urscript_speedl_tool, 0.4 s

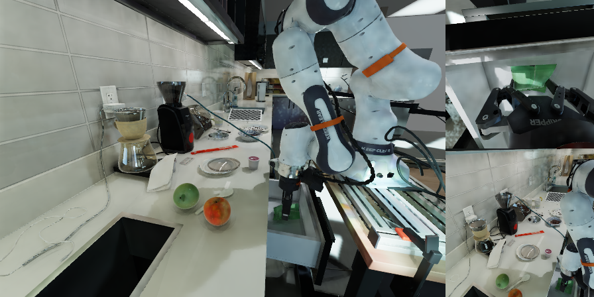R 242 479 585, 1 100 0, -35 1 -94, 83. Camera 340, 0 35 94, 100 0 0

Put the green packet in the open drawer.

speedl(in_tool([0.002, 0.000, 0.005, 0.01, 0.03, -0.01]), a=5)
rq_move(0)
